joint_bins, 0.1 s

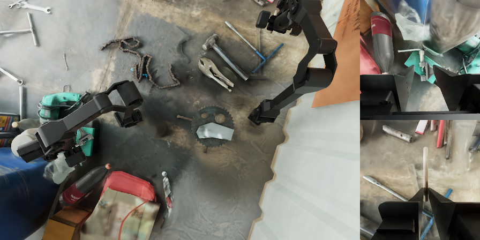R joints -57 106 79 -45 3 9, 411 -358 93, 32 -9 -94, -25 -97 1, 8. L joints -175 63 55 -56 1 0, -125 534 168, -21 39 -90, 87 49 1, 40. Camera -50 55 861, 4 3 -100, 0 -100 -3

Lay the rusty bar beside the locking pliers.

147 120 118 131 128 127 0 128 128 128 128 128 128 119
